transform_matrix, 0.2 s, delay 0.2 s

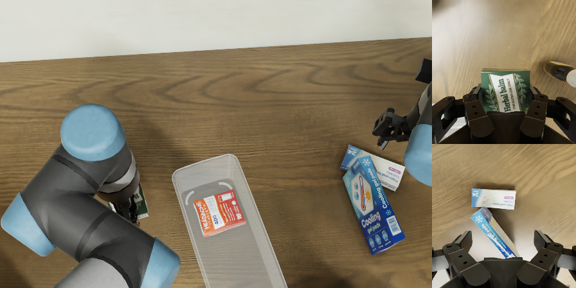R 395 -353 197, 0 0 -100, -42 -91 0, 85. L 361 140 144, 0 0 -100, 97 24 0, 57. Camera 55 8 1038, 41 -3 -91, -8 -100 0
right matrix: 0.905 -0.425 0.000 0.395 -0.425 -0.905 -0.004 -0.353 0.002 0.003 -1.000 0.197; gripper: 0.085
left matrix: -0.238 0.971 0.000 0.361 0.971 0.238 -0.001 0.140 -0.001 0.000 -1.000 0.144; gripper: 0.057

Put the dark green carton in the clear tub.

left matrix: -0.248 0.969 0.000 0.370 0.969 0.248 0.009 -0.024 0.008 0.003 -1.000 0.143
